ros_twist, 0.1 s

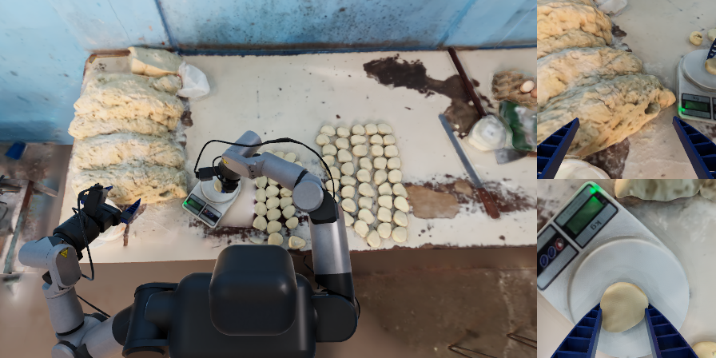R 421 108 52, -6 34 -94, 99 17 0, 43. L 338 409 186, 74 -31 -60, -39 -92 -1, 102. Camera 67 -46 1144, 33 -2 -95, -1 -100 2

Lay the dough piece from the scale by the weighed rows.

right_twist: {linear: {x: 0.000, y: 0.000, z: 0.000}, angular: {x: 0.00, y: 0.00, z: 0.00}}
right_gripper: {position: 0.040}
left_twist: {linear: {x: 0.000, y: 0.000, z: 0.000}, angular: {x: 0.00, y: 0.00, z: 0.00}}
left_gripper: {position: 0.102}
